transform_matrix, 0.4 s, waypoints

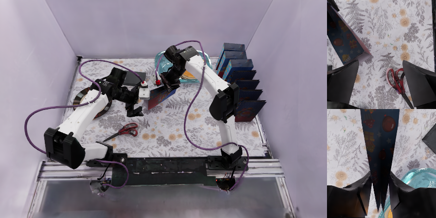R 332 13 181, -15 50 -85, 84 53 16, 29. L 215 123 198, 8 -77 -64, -99 0 -11, 88. Camera -220 27 942, 49 0 -87, 2 -100 1
right matrix: -0.528 0.835 -0.155 0.332 0.686 0.527 0.502 0.013 0.501 0.159 -0.851 0.181; gripper: 0.029
left matrix: -0.085 -0.993 0.076 0.215 -0.643 -0.003 -0.766 0.123 0.761 -0.114 -0.639 0.198; gripper: 0.088

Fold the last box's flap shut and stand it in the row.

right matrix: -0.530 0.833 -0.159 0.331 0.676 0.528 0.514 0.015 0.512 0.165 -0.843 0.182; gripper: 0.000
left matrix: -0.098 -0.991 0.085 0.219 -0.642 -0.003 -0.766 0.121 0.760 -0.130 -0.637 0.193
